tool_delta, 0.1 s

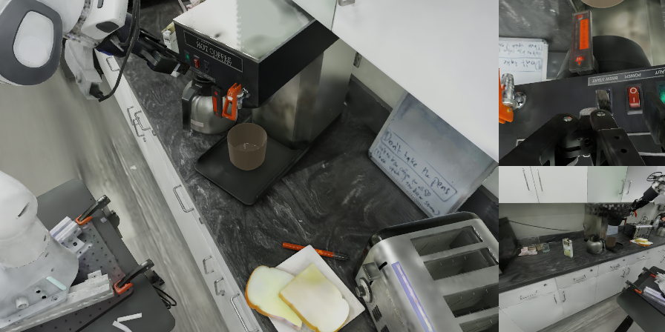R -137 437 628, 62 70 37, -51 0 86, 31. Camera 830, 0 77 64, 100 0 0

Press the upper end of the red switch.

R500505512500500499469
